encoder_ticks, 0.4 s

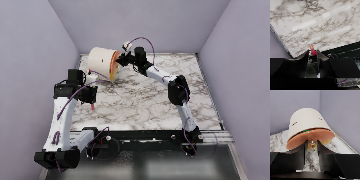R joints 37 132 111 17 -24 -1, 499 150 227, 49 87 -7, 87 -49 -3, 33. L joints 0 60 67 -72 9 17, 196 295 204, 43 -14 -89, -30 -95 0, 30. Camera -113 44 852, 49 -1 -87, -1 -100 0
2464,3553,3314,2243,1772,2042,33,2049,2730,2811,1231,2155,2242,30

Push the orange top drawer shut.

2472,3559,3324,2240,1783,2033,33,2049,2730,2811,1231,2155,2242,15
